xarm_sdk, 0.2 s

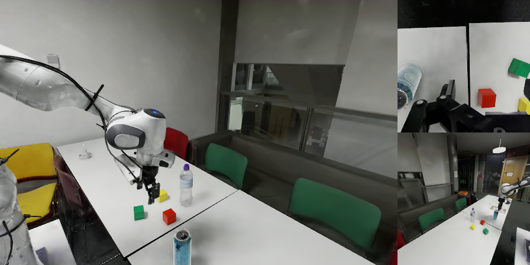R 401 -148 272, -5 20 -98, 2 98 20, 88. Camera 94 -772 751, 64 70 -31, 74 -67 3
arm.set_servo_cartesian([400.6, -147.9, 272.0, 168.6, -3.0, 179.5])
arm.set_gripper_position(850)

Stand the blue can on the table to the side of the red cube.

arm.set_servo_cartesian([417.4, -195.8, 250.2, 172.6, -2.3, 180.2])
